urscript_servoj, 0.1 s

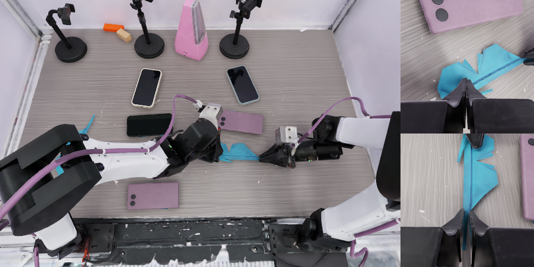R joints -13 102 39 -44 -64 -109, 221 -212 24, 5 91 -42, 100 -5 -1, 8. L joints -56 110 53 16 -4 -39, 248 -82 21, 47 -58 -67, -38 -81 44, 0. Camera 15 -13 709, 38 -1 -92, 0 -100 1
servoj([-0.2232, 1.7796, 0.6785, -0.7716, -1.1198, -1.9003]) # right
rq_move(231) # right
servoj([-0.9856, 1.9274, 0.9256, 0.2746, -0.0733, -0.6848]) # left
rq_move(255) # left

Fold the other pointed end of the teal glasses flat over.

servoj([-0.1475, 1.5836, 0.6229, -0.6669, -0.9578, -1.6636]) # right
rq_move(255) # right
servoj([-0.9859, 1.9305, 0.9288, 0.2470, -0.0771, -0.6873]) # left
